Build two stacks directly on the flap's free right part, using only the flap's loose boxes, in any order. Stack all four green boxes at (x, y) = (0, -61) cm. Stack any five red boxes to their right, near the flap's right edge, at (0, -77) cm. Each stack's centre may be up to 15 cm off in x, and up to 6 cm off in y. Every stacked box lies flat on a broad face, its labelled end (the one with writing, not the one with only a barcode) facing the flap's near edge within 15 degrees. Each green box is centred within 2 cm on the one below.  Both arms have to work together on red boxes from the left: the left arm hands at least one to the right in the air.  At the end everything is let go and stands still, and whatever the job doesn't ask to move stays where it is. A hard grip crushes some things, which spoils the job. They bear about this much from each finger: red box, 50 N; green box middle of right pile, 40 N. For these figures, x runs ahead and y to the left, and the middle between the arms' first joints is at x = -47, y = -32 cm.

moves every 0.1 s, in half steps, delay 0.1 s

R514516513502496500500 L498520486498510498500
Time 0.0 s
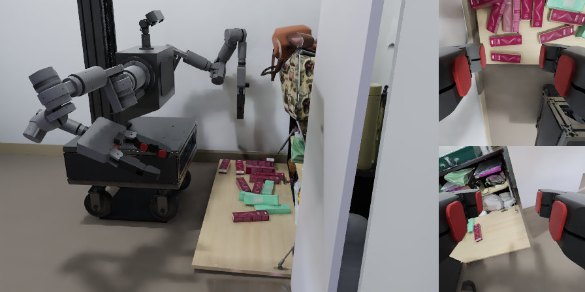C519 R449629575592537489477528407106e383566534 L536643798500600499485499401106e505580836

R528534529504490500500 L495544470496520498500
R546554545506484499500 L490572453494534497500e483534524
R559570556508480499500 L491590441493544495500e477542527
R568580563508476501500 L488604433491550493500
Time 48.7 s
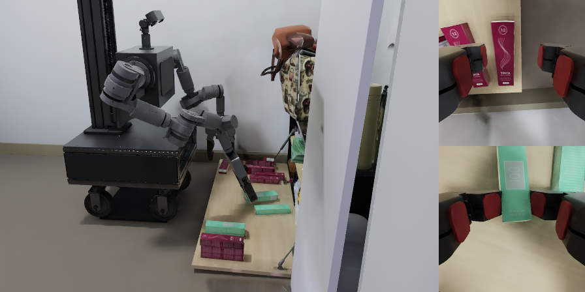C519 R545727700540591510522501402015e471603631 L508714801500598518403496524106e473627837

R462442436500508500497
R444460414500512500497
R437480393498514500497
R437486391498514500497e480540398
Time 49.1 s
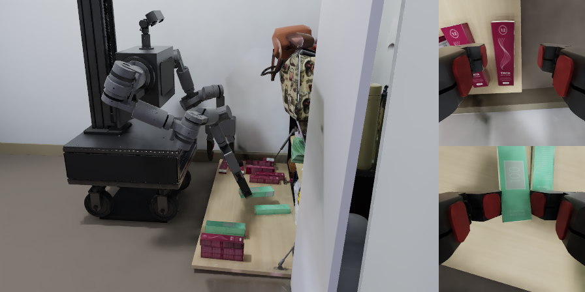C519 R534716684541591507514501401015e475603610 L508714801500598518403496524106e473627837

R435488391498514500497e466548401
R433486389500514500497
R431486389500514500497
R433486391500514500497
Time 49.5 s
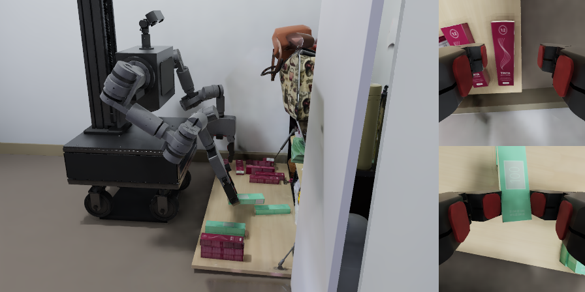C519 R520713662541591503505501400015e469608591 L508714801500598518403496524106e473627837

R433488389498514500497
R433486393498514500497
R431486391498514500497
R438488403500512502497
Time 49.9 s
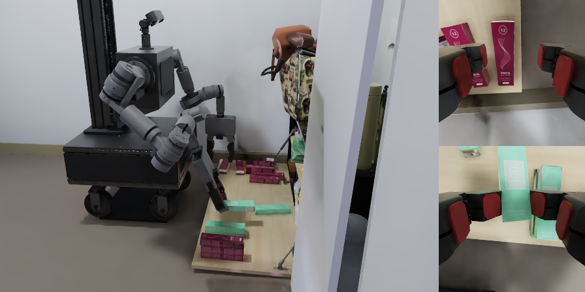C519 R505710640541591498495500400015e461610574 L508714801500598518403496524106e473627837

R445490412500512500497
R460492436500510500497
R473494457
R488498479
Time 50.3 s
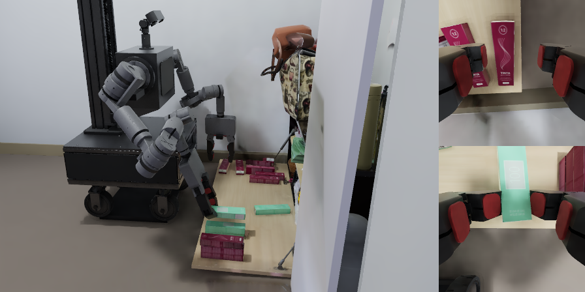C519 R497708626541591496489501401015e450612563 L508714801500598518403496524106e473627837

R489506491e478516503
Re510494501
hold
hold
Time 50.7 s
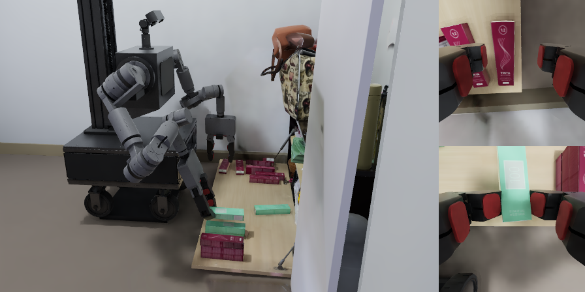C519 R495709625540591496488500401015e442618563 L508714801500598518403496524106e473627837

hold
L500522498
L500544498
R504518502500504498497 L500558498
R508538503500506498497 L500562500
